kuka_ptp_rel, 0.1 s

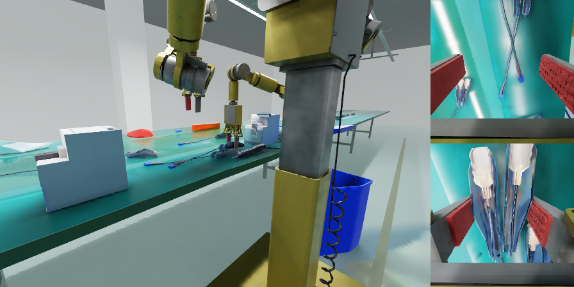R joints -65 107 -155 80 16 -106 -11, 382 -76 29, 0 0 -100, -98 18 0, 52. L joints -127 -106 141 -104 -25 133 32, 403 154 207, 5 -3 -100, -98 19 -5, 80. Camera -217 619 239, 71 -67 -22, -69 -72 0

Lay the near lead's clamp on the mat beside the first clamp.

R: PTP_REL {A1 -0.12, A2 -0.04, A3 -0.08, A4 0.11, A5 -0.06, A6 -0.01, A7 0.07}
R: GRIP(29.1)
L: GRIP(82.6)
